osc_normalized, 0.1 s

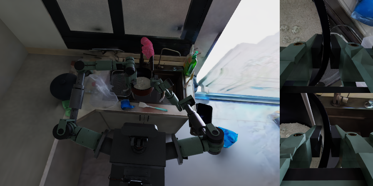R 555 -94 364, 71 2 -70, 5 -100 2, 12. L 467 99 364, 2 1 -100, -71 71 -1, 9. Camera -178 -9 1439, 48 3 -88, 7 -100 1

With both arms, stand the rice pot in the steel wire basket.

[-0.008, 0.142, -0.002, 0.000, 0.000, 0.000, 1.00, -0.008, 0.136, 0.001, 0.000, -0.005, 0.003, 1.00]
